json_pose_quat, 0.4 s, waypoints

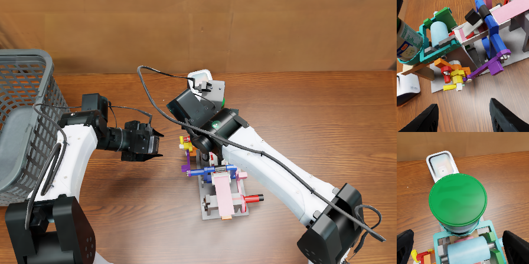R 419 2 240, 72 -13 -69, -16 -99 2, 89. L 349 147 194, 15 -79 -60, -93 9 -36, 48. Camera 20 36 866, 48 0 -88, -2 -100 -1
{"right": {"position": [0.419, 0.002, 0.240], "rotation": [0.042, 0.915, -0.071, 0.394], "gripper": 0.089}, "left": {"position": [0.349, 0.147, 0.194], "rotation": [0.198, 0.540, -0.712, 0.403], "gripper": 0.048}}

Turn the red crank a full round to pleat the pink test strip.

{"right": {"position": [0.417, -0.026, 0.261], "rotation": [0.002, 0.924, -0.128, 0.361], "gripper": 0.090}, "left": {"position": [0.350, 0.147, 0.194], "rotation": [0.199, 0.539, -0.712, 0.403]}}
